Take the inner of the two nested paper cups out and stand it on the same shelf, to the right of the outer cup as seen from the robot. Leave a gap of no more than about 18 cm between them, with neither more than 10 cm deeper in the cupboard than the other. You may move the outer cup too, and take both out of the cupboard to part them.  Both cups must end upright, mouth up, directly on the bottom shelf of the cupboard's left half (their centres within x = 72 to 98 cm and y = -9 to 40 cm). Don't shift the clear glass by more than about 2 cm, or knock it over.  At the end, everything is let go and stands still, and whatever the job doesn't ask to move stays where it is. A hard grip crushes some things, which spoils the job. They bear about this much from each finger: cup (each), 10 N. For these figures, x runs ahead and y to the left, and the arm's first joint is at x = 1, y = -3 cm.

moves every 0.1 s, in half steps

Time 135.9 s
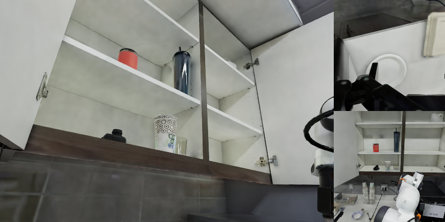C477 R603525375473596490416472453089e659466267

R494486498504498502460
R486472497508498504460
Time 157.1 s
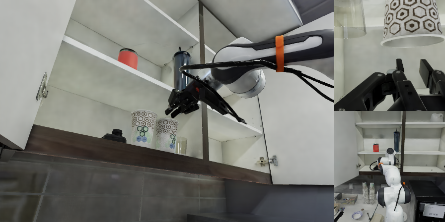C477 R504433414435543563429494430029e624460301

R531504510502508502500
R529504508504506502500
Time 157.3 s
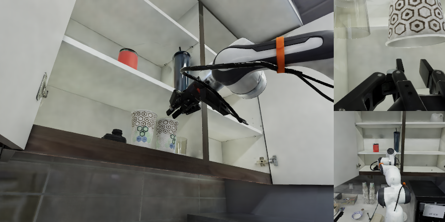C477 R506433415435542564428493431029e624460301

R529504508504506502500
R529504508504506502500
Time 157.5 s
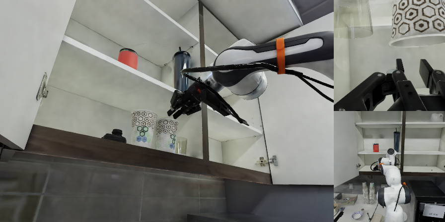C477 R507433416436542564427493432029e624460301

R526504504502506500500
R522504501
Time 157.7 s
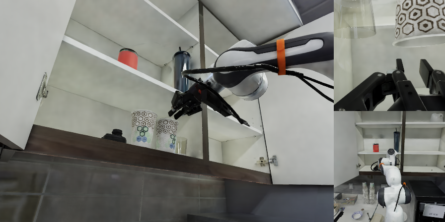C477 R507433417436541565427492433029e625460301

R518504497
R516504497
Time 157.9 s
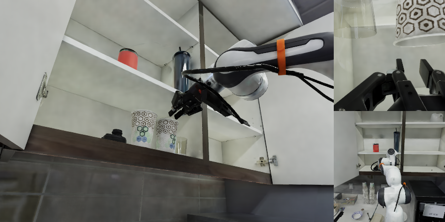C477 R508433417436541565426492433029e625460301

R516504497
R514504497
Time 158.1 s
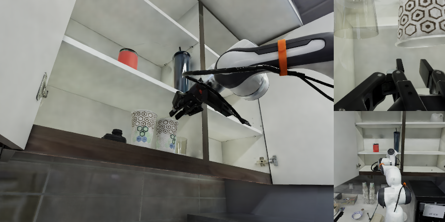C477 R509433417437542566426493433029e625459301

R510502495
R504502496
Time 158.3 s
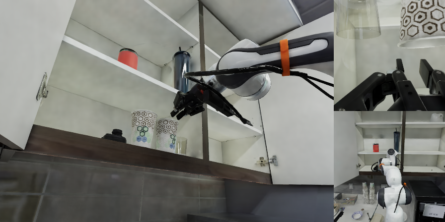C477 R510433417438541566425493434029e626459300

hold
hold
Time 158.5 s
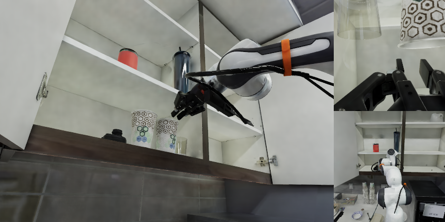C477 R510433416438541566425493434029e627459300

R496500500
R496498500
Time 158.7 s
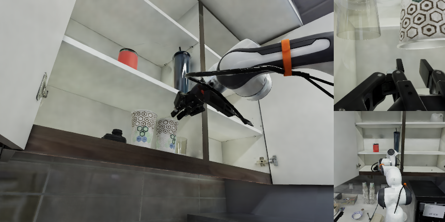C477 R510433416437541566425493434029e627459299

R496498502
R498498502
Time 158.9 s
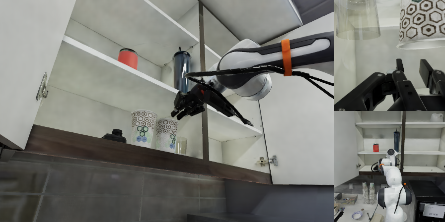C477 R510433416437541566425493434029e627459300

R498498502
R498498502
R498498502
R495502510
R493506520502500502500
R490518535
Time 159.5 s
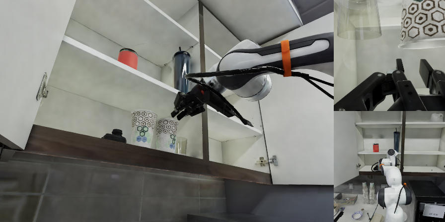C477 R510434417438541567425493434029e626459300

R485530545
R486530537
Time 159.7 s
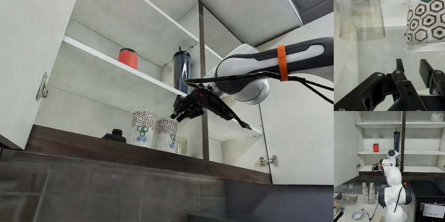C477 R509436420438540567425493435029e625459301

R486530531
R487528523
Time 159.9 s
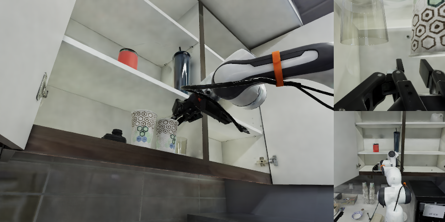C477 R508438423438540568424493435029e624460302

R493518512
R495516508
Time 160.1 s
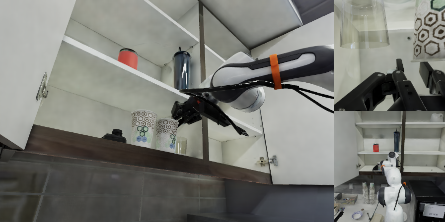C477 R508439424438540568424493435029e624460303

R498516504
R498512502
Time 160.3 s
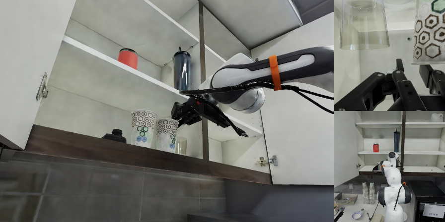C477 R508440424438540568424493435029e624460303

R498510500
R500506500502494500472
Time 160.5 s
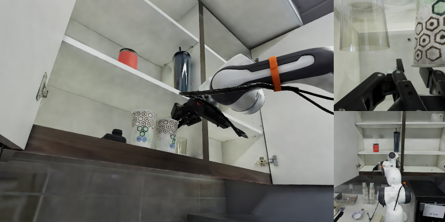C477 R508441424438540568424493435027e624460303

R500504500502494500472
R500504500502496500475
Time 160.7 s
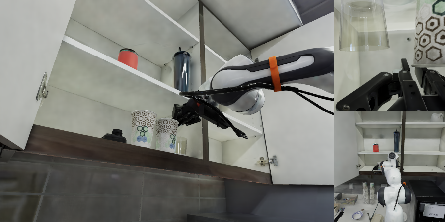C477 R508441424438540567425493435011e624460303

R502504500500496498485
R502504498500496498495
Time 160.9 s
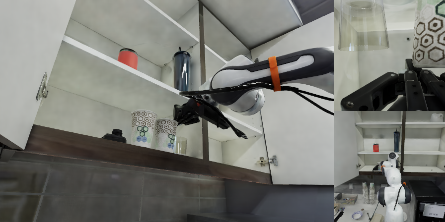C477 R507441424437539567425493434004e624460303

R502504500
R502504500
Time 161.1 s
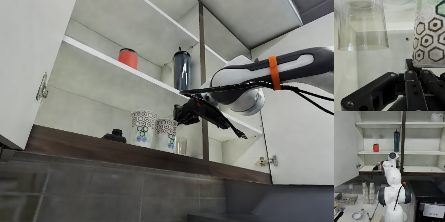C477 R507441424436539566426493433004e624460303

R502504500
R502504500
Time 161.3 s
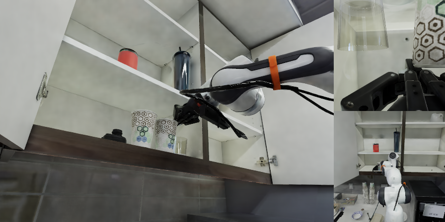C477 R507441424436539566426493433004e624460303

R504504500
R502504500
R502504500
R504496500
R504488498
R506480496
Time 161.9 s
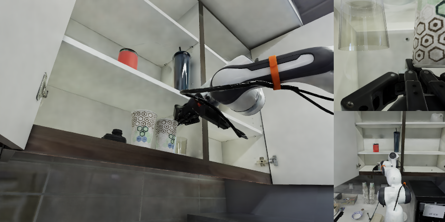C477 R508441424437540566426493433004e624460303

R506472496
R502472496
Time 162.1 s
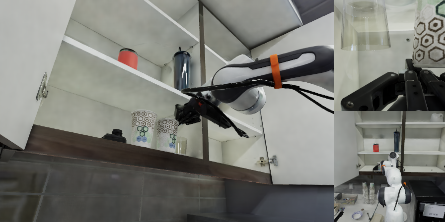C477 R509440424437540566426494433004e624460303

R498474496
R494478496
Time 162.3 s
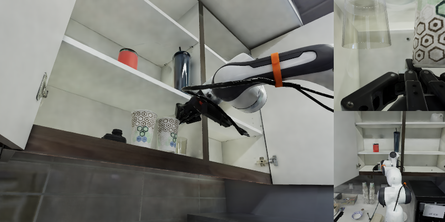C477 R509439424437541566426494433004e624460302

R492482498
R492482498
R492482498
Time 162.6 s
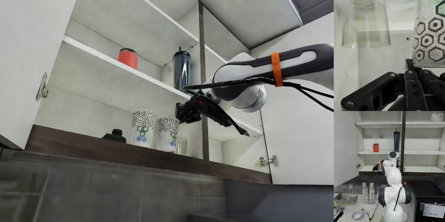C477 R509439423437541566426494433004e624460302

R492484500
R494488502
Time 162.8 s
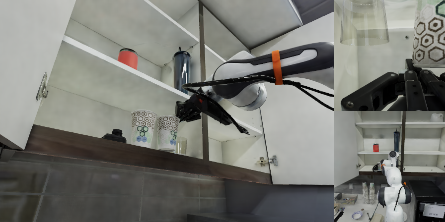C477 R509437423437540566426494433004e624460302

R494494504
R494500506
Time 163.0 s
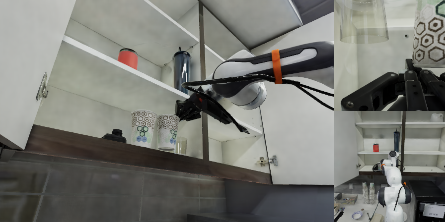C477 R509437423437540566426494433004e624460303

R494502506
R496502504
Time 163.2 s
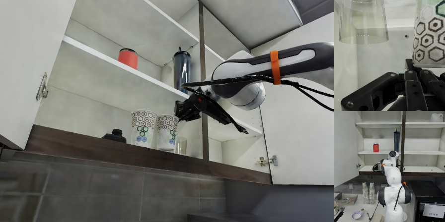C477 R508437423437540566426494433004e623460303

hold
hold
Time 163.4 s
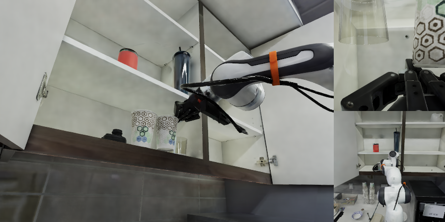C477 R508437424437540566426494433004e623460303

hold
hold
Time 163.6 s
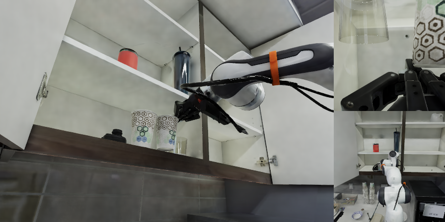C477 R508437424437540566426494433004e623460303

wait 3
R510498495
R519496491500500496497
R538492474500500492497
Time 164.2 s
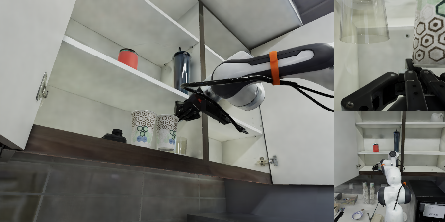C477 R509437424437540566426494433004e624460303

R555488455497498488497
R556486428499496490497
